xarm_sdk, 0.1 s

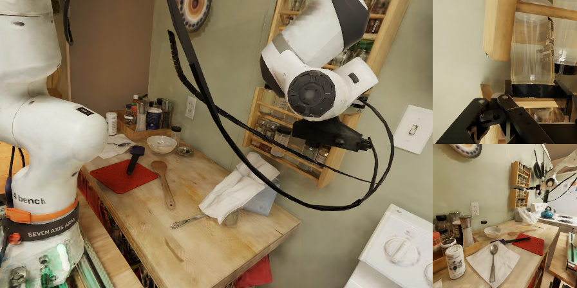R 609 -302 455, 98 18 -10, -19 97 -11, 50. Camera -83 -518 522, 69 62 -37, 71 -68 19
arm.set_servo_cartesian([609.0, -302.5, 454.7, -131.3, 81.7, -120.3])
arm.set_gripper_position(487)

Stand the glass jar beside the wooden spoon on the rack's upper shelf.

arm.set_servo_cartesian([628.4, -305.0, 439.9, -162.6, 73.8, -152.1])
arm.set_gripper_position(100)
